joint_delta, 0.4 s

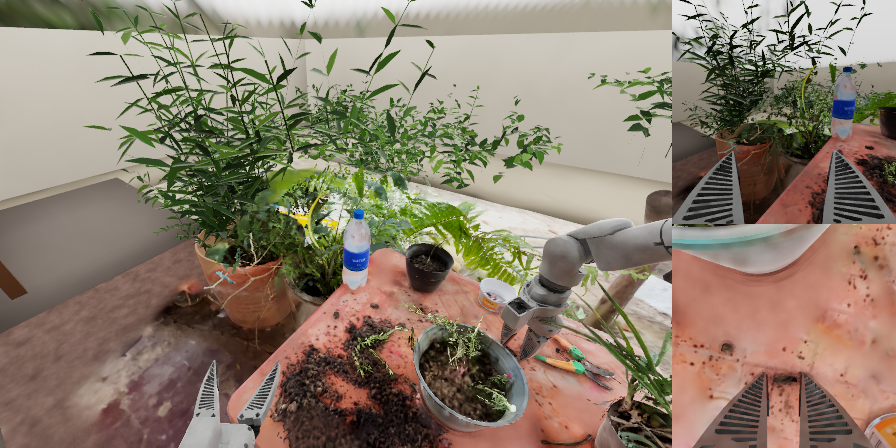R joints 53 -59 -147 -78 12 9 46, 476 -446 17, 0 0 -100, 94 34 0, 41. L joints 112 1 3 -121 3 -23 3, 357 209 137, 99 0 -14, 0 -100 0, 119. Base. Camera 48 24 685, 84 0 -54, 0 -100 0

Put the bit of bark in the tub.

R497501501498501498499495 B500500500
